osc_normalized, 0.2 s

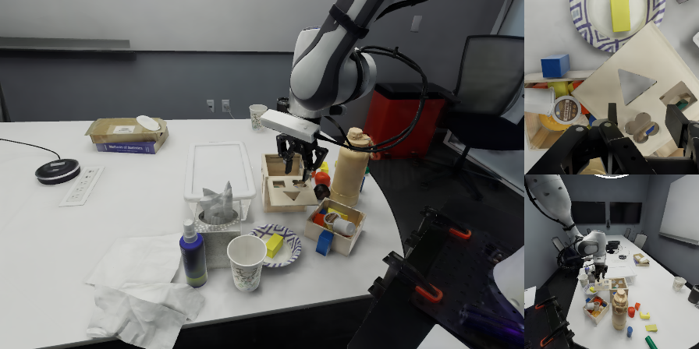R 510 10 195, -1 5 -100, 100 8 0, 50. Camera 160 535 605, 56 -62 -56, -72 -69 4

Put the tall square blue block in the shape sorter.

[-0.117, 0.079, -0.001, -0.042, -0.007, 0.008, -0.13]
